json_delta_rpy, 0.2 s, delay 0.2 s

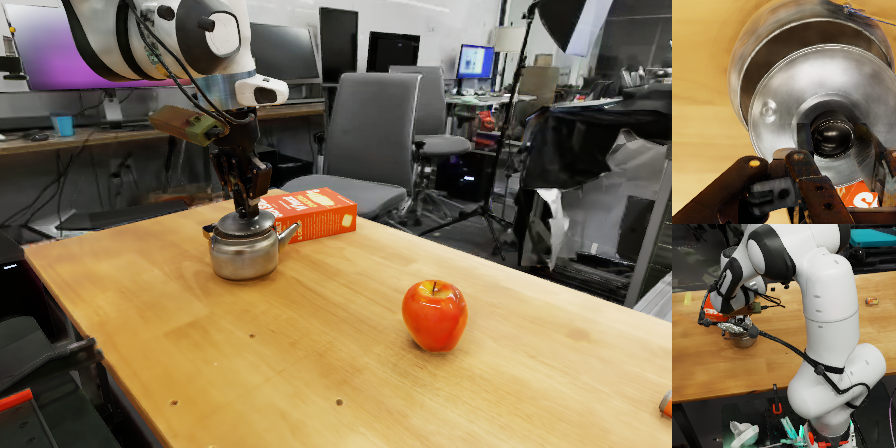R 501 234 107, 12 3 -99, -3 100 3, 25. Camera 140 -332 338, 66 66 -36, 71 -71 2

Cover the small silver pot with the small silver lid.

{"arm": {"position": {"x": -3.4, "y": -1.3, "z": -0.4}, "grip": 0.00}}
